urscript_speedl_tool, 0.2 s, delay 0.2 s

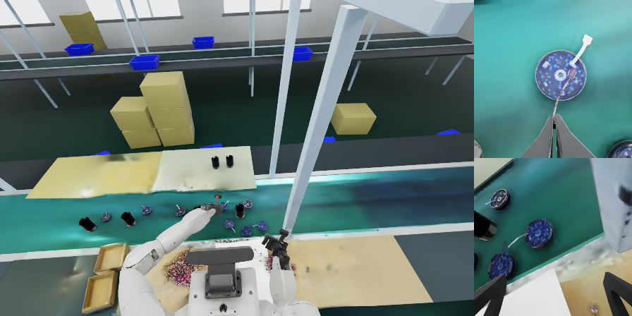R 169 1188 498, -4 62 78, 87 41 -28, 89. L -174 1242 730, 13 85 52, 96 1 -27, 3. Camera 1291, -3 71 70, 100 4 0

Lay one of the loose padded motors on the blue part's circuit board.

speedl(in_tool([0.000, 0.000, 0.000, 0.00, 0.00, 0.00]), a=5) # right
rq_move(3) # right
speedl(in_tool([0.002, -0.011, 0.033, 0.02, -0.03, -0.01]), a=5) # left
rq_move(255) # left
